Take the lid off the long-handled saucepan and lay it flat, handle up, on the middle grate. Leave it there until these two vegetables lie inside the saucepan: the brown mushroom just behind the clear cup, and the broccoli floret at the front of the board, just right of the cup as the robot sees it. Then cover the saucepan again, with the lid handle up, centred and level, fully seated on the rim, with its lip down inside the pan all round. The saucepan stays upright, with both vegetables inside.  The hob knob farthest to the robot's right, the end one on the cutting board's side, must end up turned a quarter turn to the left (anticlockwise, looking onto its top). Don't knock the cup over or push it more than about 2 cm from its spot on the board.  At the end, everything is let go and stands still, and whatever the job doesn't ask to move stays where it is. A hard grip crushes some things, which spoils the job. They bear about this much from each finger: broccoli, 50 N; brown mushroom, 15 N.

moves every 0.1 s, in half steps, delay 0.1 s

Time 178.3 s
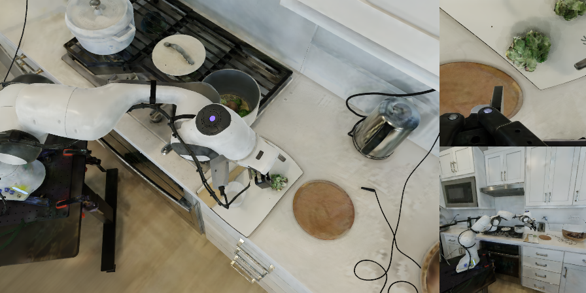C564 R539714337543590506489499599072e390661346

R484554503499508516500
R486556502498506514500
R488554503498506514500
R493546503499504512500
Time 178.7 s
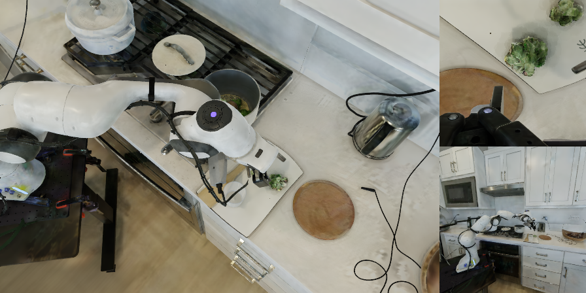C564 R537715337540592505491499600072e390661347

R499532503501504506500
R503512501
R504500498
R504492498
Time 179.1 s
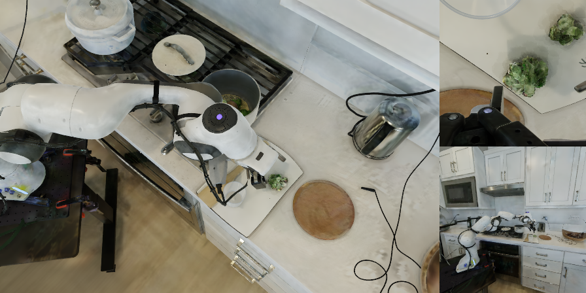C564 R536721338536593504493498600072e392663347

R502492499
R500496500
hold
hold
